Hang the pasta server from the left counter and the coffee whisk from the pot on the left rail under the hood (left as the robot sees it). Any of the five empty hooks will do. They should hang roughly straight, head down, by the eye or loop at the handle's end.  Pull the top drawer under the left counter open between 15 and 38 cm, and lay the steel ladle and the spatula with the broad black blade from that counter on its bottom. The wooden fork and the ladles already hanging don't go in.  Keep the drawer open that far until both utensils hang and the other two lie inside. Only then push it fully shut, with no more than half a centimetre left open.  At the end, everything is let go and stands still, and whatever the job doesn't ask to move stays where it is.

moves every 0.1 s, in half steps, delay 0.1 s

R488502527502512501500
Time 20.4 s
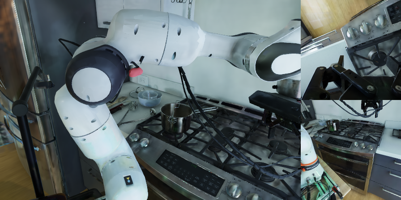C524 R597597376511599500457504590088e470533363

R474506554503524504500
R465506570504530505500
R456506583504534505494
R450504587506538505494
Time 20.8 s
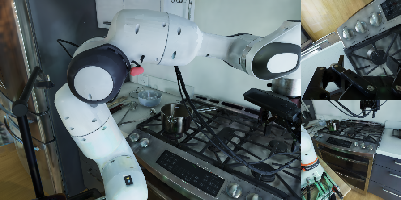C524 R594599385509600500470503595084e469533364

R447502579506536505500
R445502579506538505500
R442502580508540506500
R445502575506538505500
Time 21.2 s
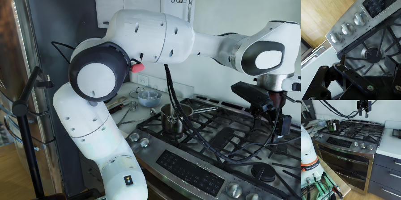C524 R589600398507600501488500599082e468533365

R443504578506538505495
R442504580505540507495
R445504575505538507500
R444502577505538507500
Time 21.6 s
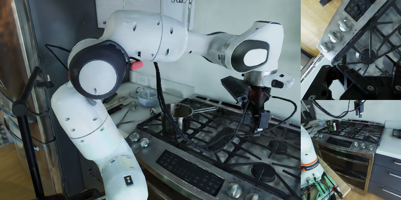C524 R583601410506600502507498600077e466533367

R443502578507540508500
R446502573505538507500
R445504575505538507494
R444504577505540507494
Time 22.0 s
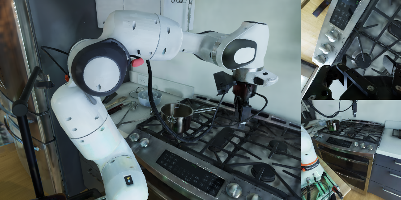C524 R578602420504600504523495597076e466533368

R448504572505538507500
R447504574505538507500
R447504579505540507500
R452504574505538507500
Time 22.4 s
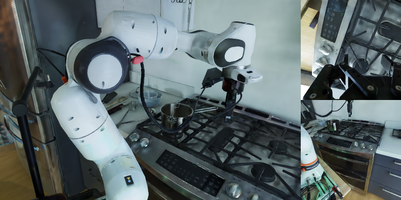C524 R571603433502600506543494590071e465533370

R453506577506538505495
R454506582506540505495
R461506579506538505500
R461508583506540505500
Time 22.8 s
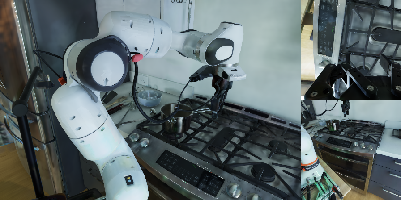C524 R565604443501600507557493582066e464533371

R463508587508540506500
R468506583506538505500
R468504587506538505494
R465502592508540506494
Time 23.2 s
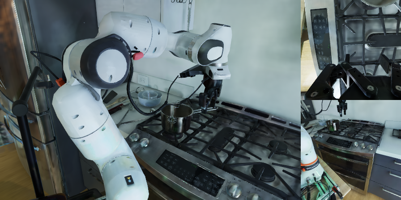C524 R559606454501600509571493570064e464533373

R467502589508538506500
R466502591508538506500
R466502595507540508500
R469500590507538508500
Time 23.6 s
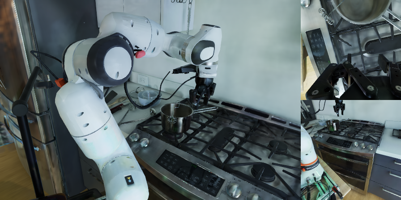C524 R553607466501599512583493555059e465533375

R467500593507538508495
R466500595507540508495
R468500591508538506500
R466502595510538507500
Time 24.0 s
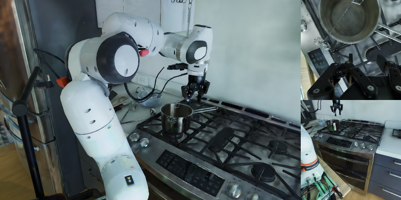C524 R548608478501599514592493538054e468533378

R463502596509540509500
R466500591509538509500
R464500594509538509494
R467500593507538508494
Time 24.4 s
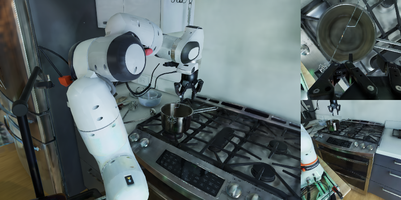C524 R541609491502598517598495518050e471533382

R470500588505536507500
R482500565504526505500
R488498557504522505500
R493498548503520504500
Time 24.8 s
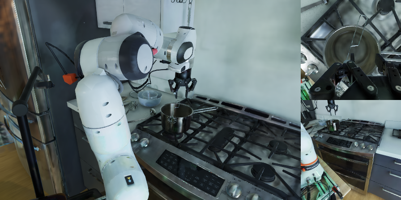C524 R537610500502598519600497505048e475533384

R494496546503520504500
R492496545504518502500
R493496539504514502500
R495496536502512501500
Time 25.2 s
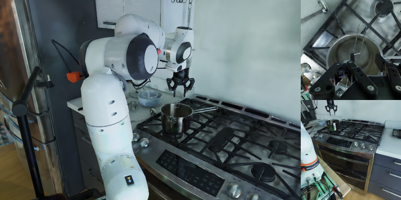C524 R535610504502598520600499497048e477534386

R495496531502512501500
R495494531502512501500
R494494533502510501500
R496494529502508501500
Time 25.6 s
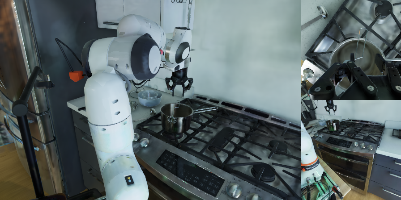C524 R534611507503598520600499493048e479534387

R497494523502506501500
R500494518
R501494514
R502494513
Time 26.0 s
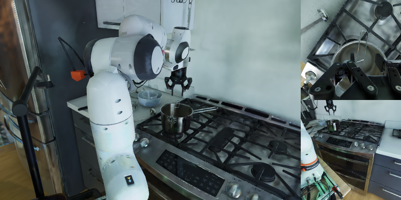C524 R534611508502598520600499491048e480534387

R502494513
R501494512
R500496509
R500498504
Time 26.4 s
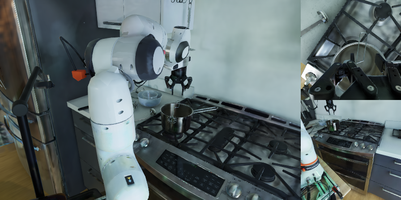C524 R534610510503598521600499490048e481534388

hold
hold
hold
hold
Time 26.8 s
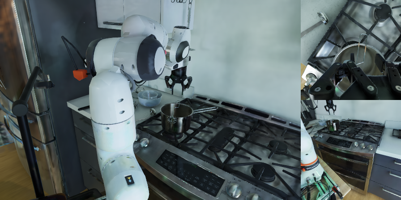C524 R534610510503598521599500490048e482534388

R501530494
R503552490
R502570488
R503564486
R502558488
R501548489
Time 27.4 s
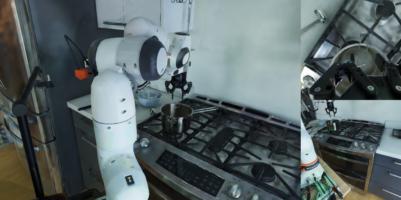C524 R534619509502598521599500490048e483534389

R500536491
R499534493
R499530493
R499524493
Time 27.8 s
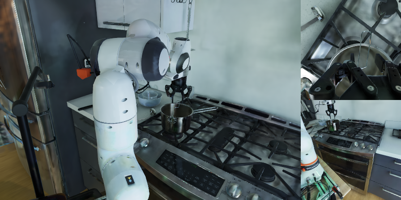C524 R534623509502598521600500490048e484535389

R500522491
R500522491
R500522491
R499522493
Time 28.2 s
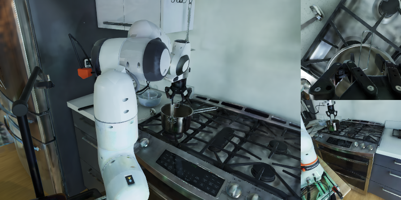C524 R534625509502598521600500490048e485535389

R499520493
R499518493
R500514491
R500512491
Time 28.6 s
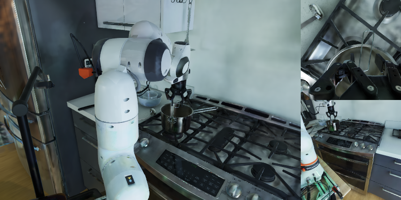C524 R534627509502598521600500490048e485535390

R500510491501500498460
R500510491501500498460
R500508491501500498460
R500508491498500499464
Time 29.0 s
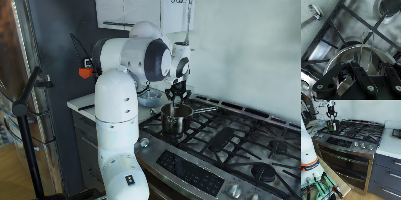C524 R534627509502598521600500490027e485535390

R500506491498500499473
R500506491498500499477
R500506491498500499477
R500506491498500499477
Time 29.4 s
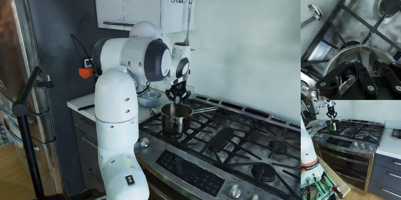C524 R534627509503598521600499490023e484535389

R500506491
R500506491
R500506491
R500506491
R499506493
R499506493
R499506493
R499506493
R499506493
R501506494
R500506496
R500506496
R500460496502500501490
R501416498
R504380505516496504490
R505352516528490508490
R508344524537486511490
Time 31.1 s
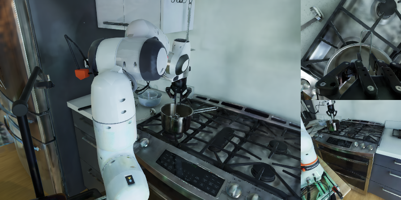C524 R536615510502596529600501491023e480534387

R508350527544482512490
R507358531547480514490
R505362534550478513490
R505364539550478513490
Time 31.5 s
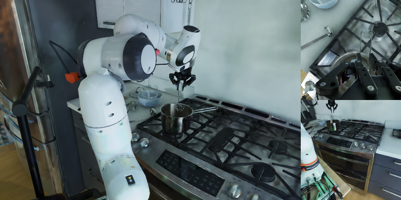C524 R538597513494587549600507499023e475533383

R504362543553478512490
R504360545553478512490
R504358548553478512490
R502356548553476512490
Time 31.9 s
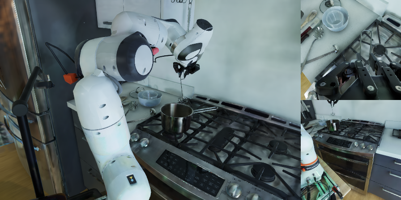C524 R540583518487574566599510508023e475533381

R499354549554476513490
R499352554553474515490
R499352558553474515490
R500350564554474513490
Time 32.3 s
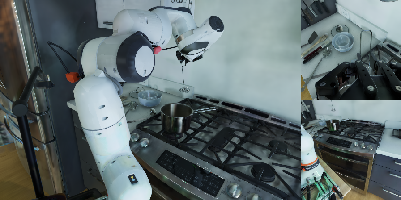C524 R540564523477554581597512519023e477533381

R503348567554474513490
R504346570556474514490
R503344572557474512490
R502340573557474512490
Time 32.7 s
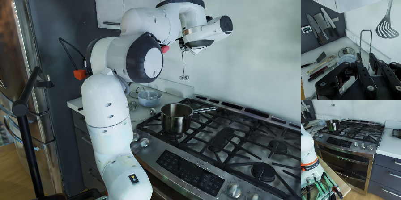C524 R540543531466528590594511532023e484534384

R502338573557474512490
R504336574557474512490
R504334574557476512490
R505340573555476511490
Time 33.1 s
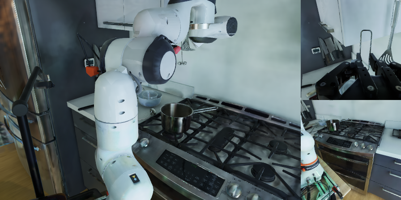C524 R539526539458507591591508541023e491536389

R503344572555478511490
R500370565544482507490
R496396559531486505490
R501424541521490502490
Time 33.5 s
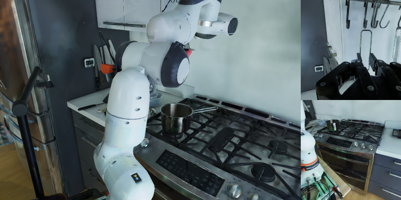C524 R537511548452489587587503549023e499540396

R507444526517494502490
R512458515511498501490
R513466509509498500490
R511468506509500500490
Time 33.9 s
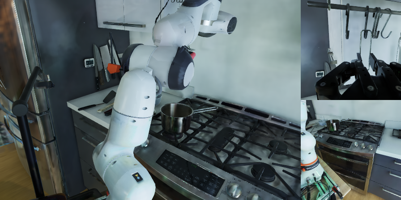C524 R537507551450485585586501551023e503542400

R509472505506500501490
R507476504506500501490
R505480503
R504486502
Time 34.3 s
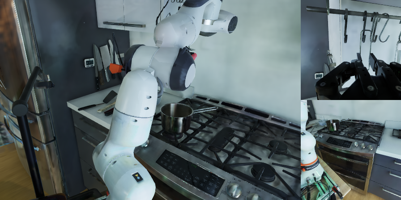C524 R538504552450483585586500551023e504543401

R502492501
hold
hold
hold
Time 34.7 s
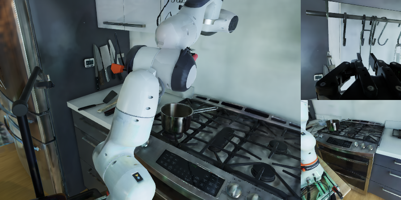C524 R538504552450482585586500551023e505544402

hold
R495502509
R493502521504500502490
R489502530
R487502534
R487502534
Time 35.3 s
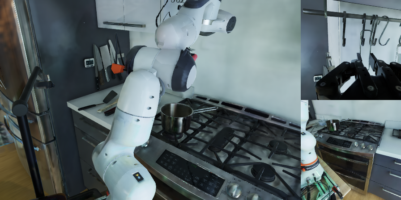C524 R536504556450481585586501551023e505545404

R489502530
R489504526
R490506524
R492512519
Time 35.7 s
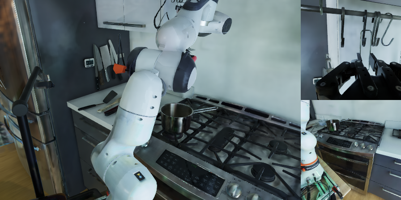C524 R534504560450480584586501551023e506547406

R492516516
R494522511
R496524507
R498524504
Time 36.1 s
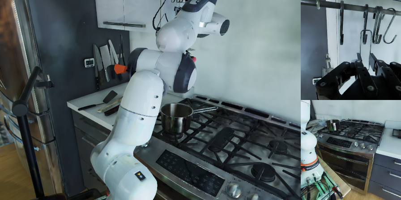C524 R533506561450480584586501551023e506547407

R497526501
R496528498
R496528495
R494522495
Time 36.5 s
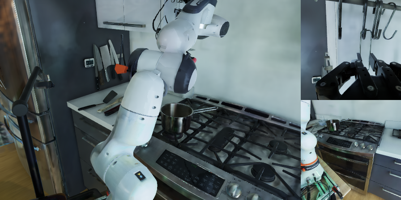C524 R533509562450481584586501551023e506548408

R495516493
R496510491
R497508489
R497506489
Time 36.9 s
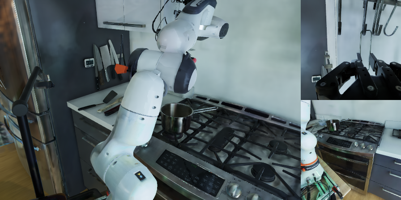C524 R533510563450480584586500551023e506548407

R497506489
R497504489
R496502491
R495500493
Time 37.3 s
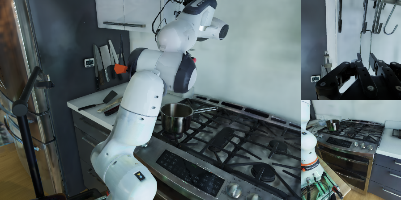C524 R533511562450480585586500550023e506547407

R496500495
hold
hold
hold
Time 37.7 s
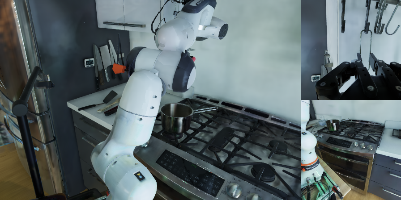C524 R533511561451481585586500550023e505546406

hold
hold
hold
R502498501500498500515
R502498501500500500515
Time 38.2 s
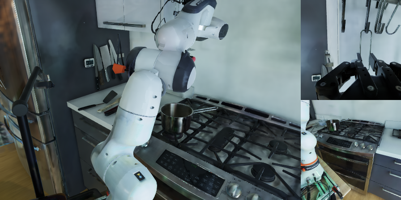C524 R532511561450481585586500551023e505546406

R504500502500500500515
R503500504500500500509
hold
hold
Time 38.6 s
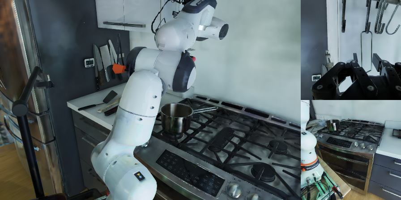C524 R533511561450481584586500551038e505546406

hold
hold
hold
hold
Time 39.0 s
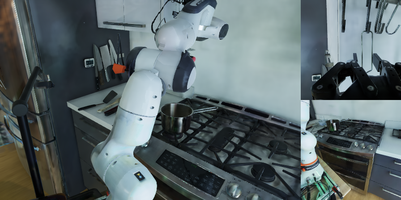C524 R533511561450481584586500551038e505546406

hold
R515500476
R529504450
R529506450
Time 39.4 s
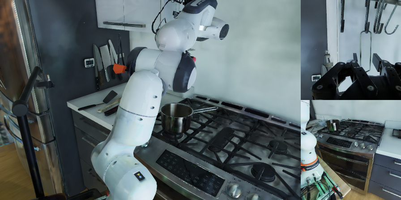C524 R534511560450480584586500551038e506546405

R522520437498496495500
R508536429499494488500
R482556432500488479500
R465572434502484471500
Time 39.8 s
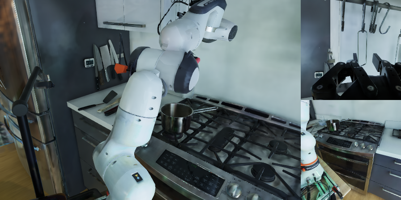C524 R538513552445482581583495555038e507545402

R462564448501486476500
R455574452502484471500
R449580451500482466500
R455570456500486470500
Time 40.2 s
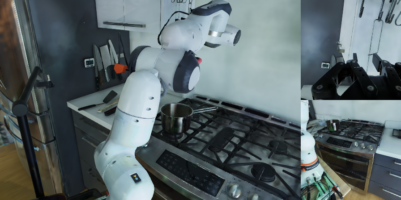C524 R533522547435487574575483563038e507544400

R454572453501484469500
R452578450501482464500
R458568455501484469500
R457572453501484469500
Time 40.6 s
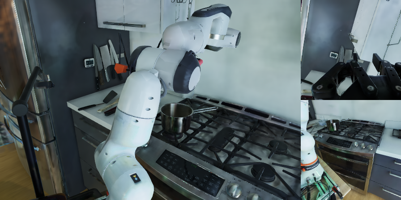C524 R527532542426495567565471570038e508544400

R454576451503482465500
R459566454501484469500
R457570453502482467500
R455574449503480465500
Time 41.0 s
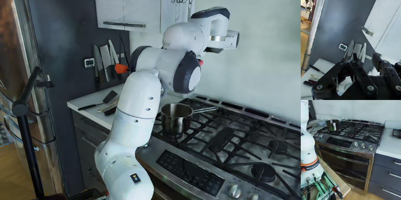C524 R521541538419505559553460575038e508544400

R461564454502484470500
R458568455502482470500
R452574454503480465500
R456564459502484470500
